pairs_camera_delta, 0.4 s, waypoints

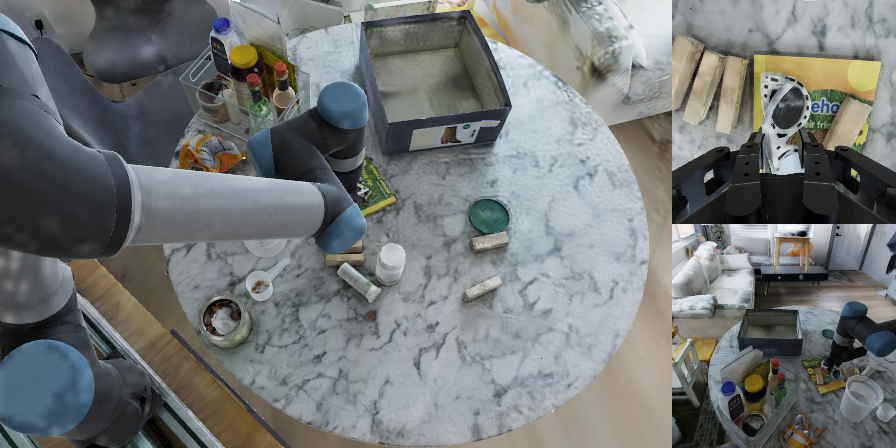R 13 -51 957, 1 45 89, -51 -77 39, 27. Camera 885, 0 -45 -89

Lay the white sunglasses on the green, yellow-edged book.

position x=-1 y=+9 z=+16 rotation rx=-0.2 ry=-0.3 rz=+0.1 grip=-22
